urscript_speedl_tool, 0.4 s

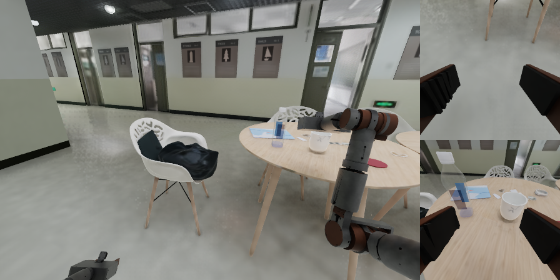R 436 201 686, 26 34 90, 96 1 -28, 72. L -464 800 526, -2 66 75, 100 4 -1, 72. Base. Camera 367, 0 35 94, 100 0 0

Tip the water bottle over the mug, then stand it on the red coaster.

speedl(in_tool([0.000, 0.000, 0.000, 0.00, 0.00, 0.00]), a=5) # right
rq_move(0) # right
speedl(in_tool([0.000, 0.000, 0.000, 0.00, 0.00, 0.00]), a=5) # left
rq_move(1) # left
set_base([0.018, 0.044, 0.097])
